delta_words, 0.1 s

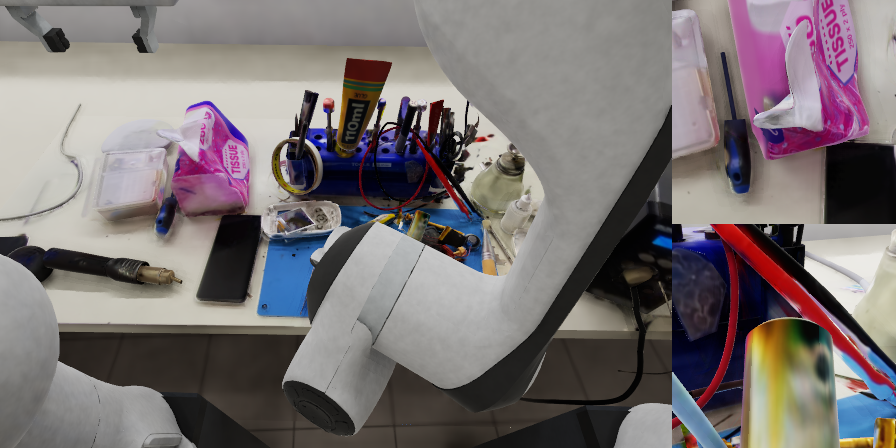R 105 440 288, 43 39 82, 88 0 -47, 17. L -235 176 362, 1 100 -2, 100 -1 -3, 78. Camera 485, 0 80 60, 100 0 0

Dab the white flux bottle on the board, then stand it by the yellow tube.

R left 2 up 17 away 2 tipaway 1 cw 1 tipleft 2 close 4
